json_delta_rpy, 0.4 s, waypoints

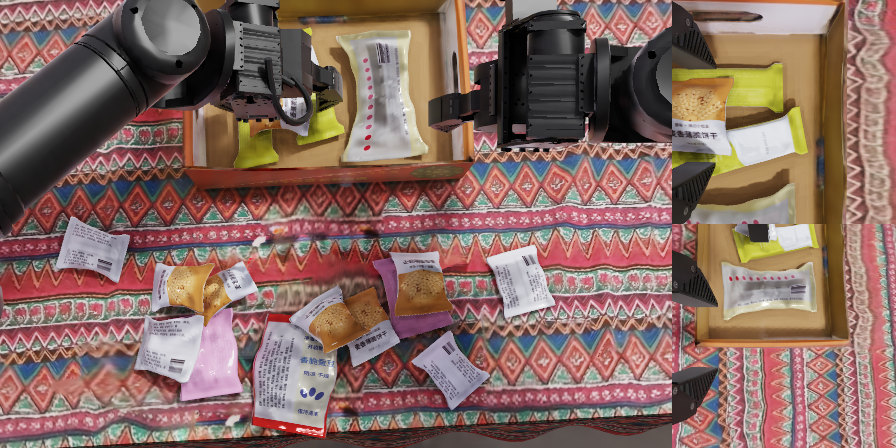R 488 -150 138, 24 10 -96, -2 -99 -11, 59. L 558 57 39, 14 0 -99, -3 -100 -1, 85. Camera 154 14 1016, 26 -1 -97, -5 -100 0

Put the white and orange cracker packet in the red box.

{"right": {"position": {"x": 0.1, "y": -0.3, "z": -0.1}, "rotation": {"roll": 0.1, "pitch": 0.0, "yaw": -0.1}, "grip": 0.56}, "left": {"position": {"x": -10.0, "y": 0.5, "z": 40.0}, "rotation": {"roll": 0.1, "pitch": 0.1, "yaw": 0.3}, "grip": 0.80}}
